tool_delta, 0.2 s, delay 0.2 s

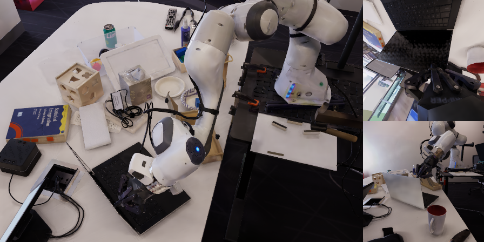R -187 961 534, -66 75 -1, 43 36 -83, 1. Camera 1167, 0 74 67, 100 0 0

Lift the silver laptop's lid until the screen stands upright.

R512481449497502500551
